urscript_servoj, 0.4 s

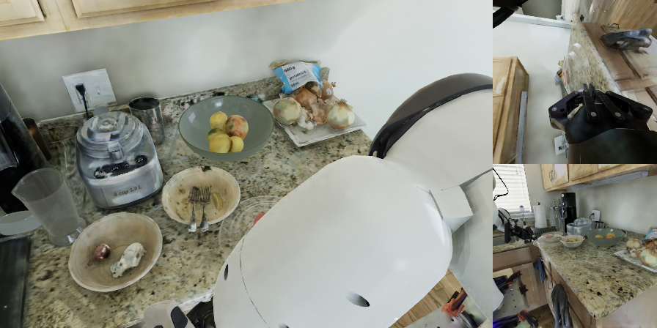R joints 74 32 -2 -117 -50 89 66, 318 312 115, 55 -78 -30, -18 25 -95, 9. Camera 19 450 741, 65 -31 -69, -43 -90 0
servoj([1.2904, 0.5539, -0.0365, -2.0430, -0.8646, 1.5549, 1.1478])
rq_move(228)

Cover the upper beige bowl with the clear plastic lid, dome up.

servoj([1.2928, 0.5609, -0.0431, -2.0311, -0.8580, 1.5528, 1.1460])
rq_move(255)
